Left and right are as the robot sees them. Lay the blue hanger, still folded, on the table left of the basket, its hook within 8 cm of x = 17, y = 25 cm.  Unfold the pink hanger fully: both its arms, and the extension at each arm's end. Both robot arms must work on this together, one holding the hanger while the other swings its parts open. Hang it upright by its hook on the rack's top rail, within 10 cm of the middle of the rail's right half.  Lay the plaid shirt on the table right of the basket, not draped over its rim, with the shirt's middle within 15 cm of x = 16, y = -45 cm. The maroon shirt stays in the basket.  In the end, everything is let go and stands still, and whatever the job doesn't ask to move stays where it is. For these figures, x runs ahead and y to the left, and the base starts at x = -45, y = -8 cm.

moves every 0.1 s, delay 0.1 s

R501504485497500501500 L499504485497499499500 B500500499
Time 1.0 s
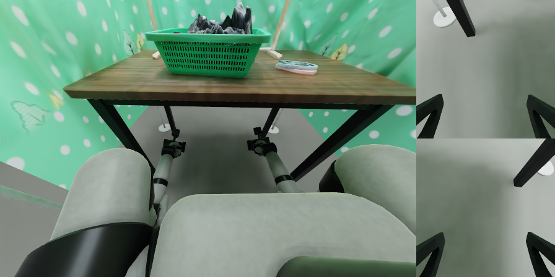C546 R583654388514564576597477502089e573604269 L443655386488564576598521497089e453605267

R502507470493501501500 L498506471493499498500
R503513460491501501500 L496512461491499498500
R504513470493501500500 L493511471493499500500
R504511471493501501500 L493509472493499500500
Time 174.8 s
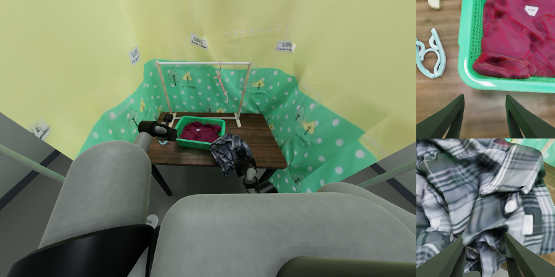C546 R540635342481545587590472534040e577603220 L446626376509579561599500486044e433589268

R504491504499501501490
R504491504499501501490
R505492503497502501490
R505491504
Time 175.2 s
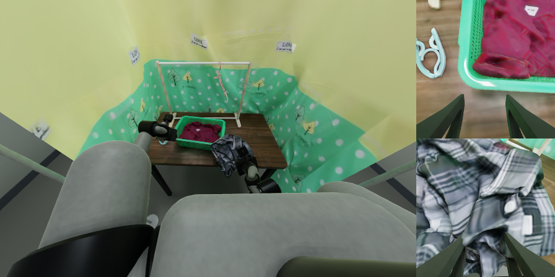C546 R542633342482548586591476533040e580603222 L446626376509579561599500486044e433589268

R506490505499500498490e532488523
R505492503498501500490
R504492504
R504492504499500500490
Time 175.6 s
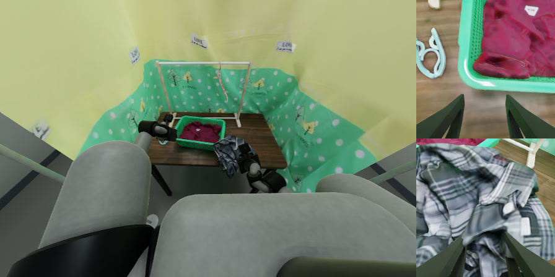C546 R544630343483551585592476532040e592598230 L446626376509579561599500486044e433589268

R504493503497501501490
R504493504
R504492503498501500490
R505490504498501501490
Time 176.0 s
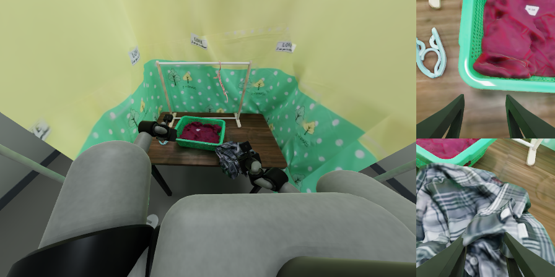C546 R545630343483554582592478533039e596595234 L445626376508579561599501486044e433589268

R505489504
R506489505499501500490
R507489505498501500490
R506488505
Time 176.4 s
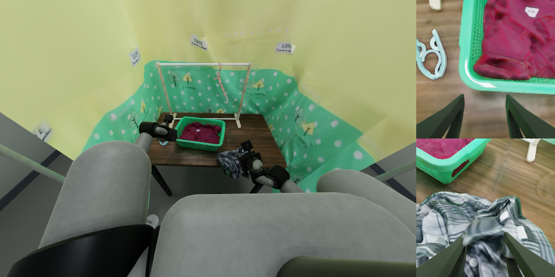C546 R551629346483557580592481533039e602594238 L450626379508579561599501486044e438588270

R506487506500501500490
R506488505499502501490
R506488505
R505488506499501500490
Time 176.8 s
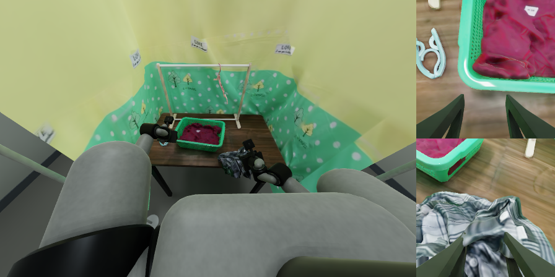C546 R553630346484560579593482533039e603594239 L450628378508579561599500486044e439588270

R505487506499501500490
R506486506500502500490
R505486506500502501490
R505487505499501501490
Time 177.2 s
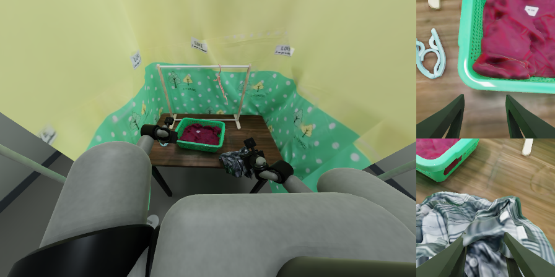C546 R551631345485562577594483531039e598596237 L446632377509579561599500486044e434590268

R505488506499501501490
R505487506499501501490
R504487506499501501490
R504488506
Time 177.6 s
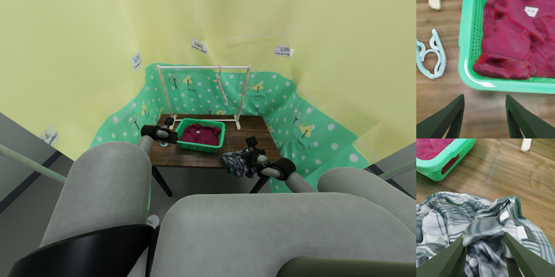C546 R553631345485565575594486531039e598596238 L446633377508579561599500486044e434590268

R505487506500502501490
R506488505499502501490
R505488505
R505487506499501500490
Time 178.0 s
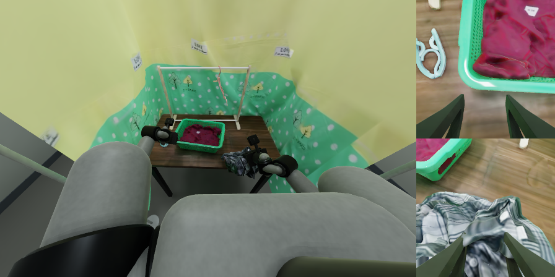C546 R555632348484567573594488532039e601597243 L445635376507579561599500489044e437592266

R506487505498501500490
R505486506
R504486506500502501490
R504487504
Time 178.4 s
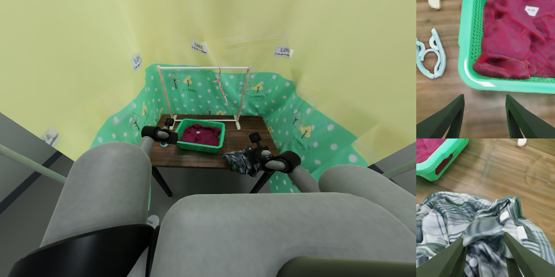C546 R557630349484569570594489532039e601597245 L445635376507579561599500489044e437592266

R504486505500502500490
R504487505500502500490
R505486505500502501490
R504486505500501501490
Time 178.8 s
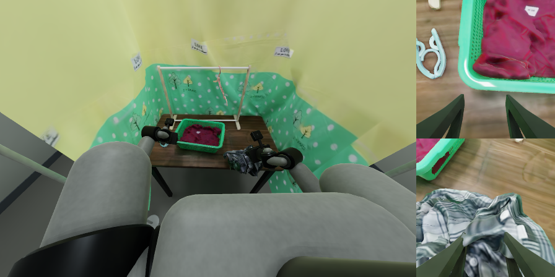C546 R559629350485571568595491530039e600599246 L445635376507579561599500489044e437592266

R502489504
R500491503
R499492503
R500492503
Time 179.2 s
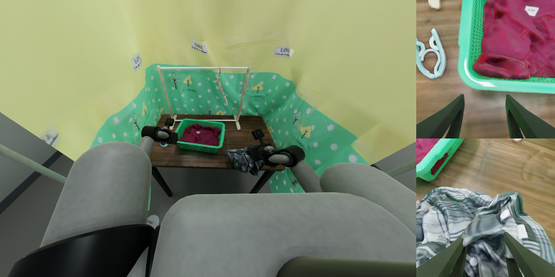C546 R560628350485572567595492530039e600599247 L445635376507579561599500489044e437592266

R500492503
R500492502
R500493502
R500495501
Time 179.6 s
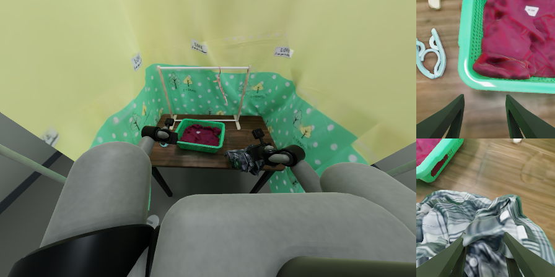C546 R560627351485572568595492530039e600599247 L445635376507579561599500489044e437592266

R500496500
R500497500
R500497500
R500498499
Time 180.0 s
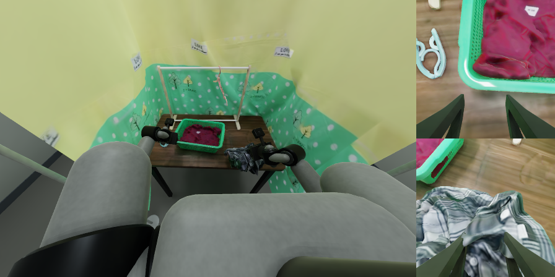C546 R560626351485571568595492530039e600599247 L445635376507579561599500489044e437592266

hold
hold
hold
hold
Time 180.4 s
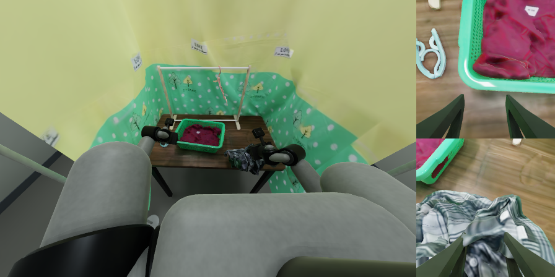C546 R560626351485571568595492530039e600599247 L445635376507579561599500489044e437592266

hold
hold
hold
hold
